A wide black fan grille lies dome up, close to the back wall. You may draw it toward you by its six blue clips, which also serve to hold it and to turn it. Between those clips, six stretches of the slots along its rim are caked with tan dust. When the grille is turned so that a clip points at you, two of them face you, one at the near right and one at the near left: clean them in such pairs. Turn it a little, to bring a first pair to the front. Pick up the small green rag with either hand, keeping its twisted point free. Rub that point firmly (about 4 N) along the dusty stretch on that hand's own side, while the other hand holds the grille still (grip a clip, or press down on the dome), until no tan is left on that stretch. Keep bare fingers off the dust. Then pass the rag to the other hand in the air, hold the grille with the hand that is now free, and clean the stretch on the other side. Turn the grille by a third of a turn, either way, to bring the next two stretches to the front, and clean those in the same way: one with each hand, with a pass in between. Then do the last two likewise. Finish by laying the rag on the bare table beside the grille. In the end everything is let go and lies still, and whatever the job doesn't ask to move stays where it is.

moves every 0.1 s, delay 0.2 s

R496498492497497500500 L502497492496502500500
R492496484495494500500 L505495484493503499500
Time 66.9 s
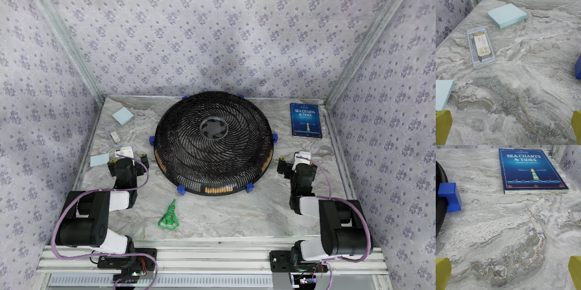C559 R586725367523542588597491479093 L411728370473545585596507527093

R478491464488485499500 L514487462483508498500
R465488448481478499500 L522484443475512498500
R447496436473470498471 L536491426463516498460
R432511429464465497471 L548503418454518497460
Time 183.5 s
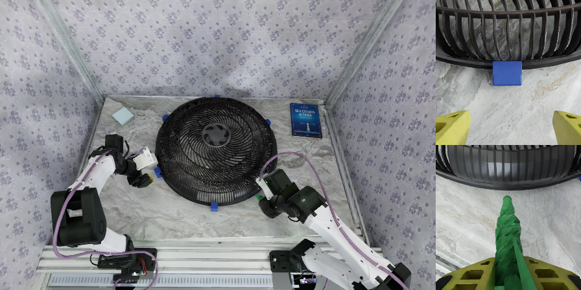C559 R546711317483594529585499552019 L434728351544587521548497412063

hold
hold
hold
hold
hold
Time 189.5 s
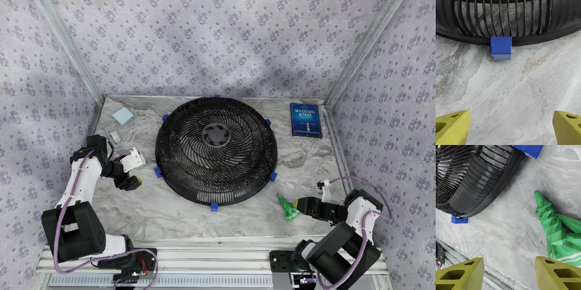C559 R575715317434564539571570505040 L427718344544587522548498412063

hold
hold
hold
hold
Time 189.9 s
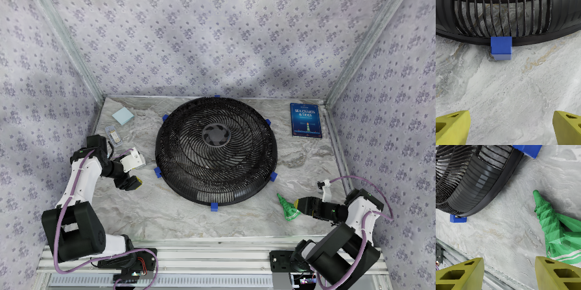C559 R575715317435565539572569505040 L427718344544587522548498412063

hold
hold
hold
hold
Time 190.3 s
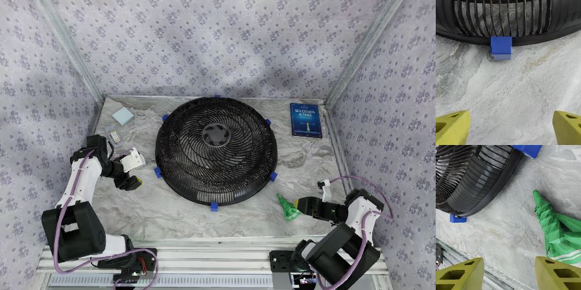C559 R575715317435565539572569505040 L427718344544587522548498412063

hold
hold
hold
hold
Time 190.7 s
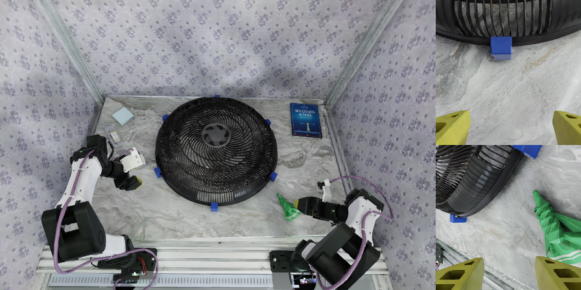C559 R575715317435565539572569506040 L427718344544587522548498412063

hold
hold
hold
hold
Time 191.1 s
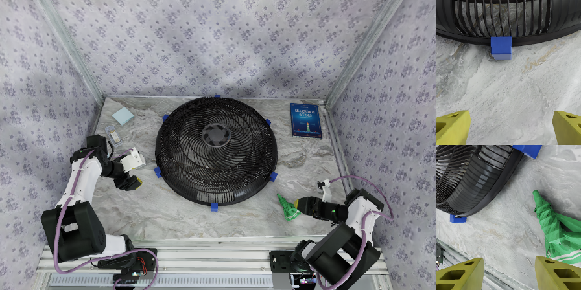C559 R575715317435565539572569506040 L427718344544587522548498412063

done
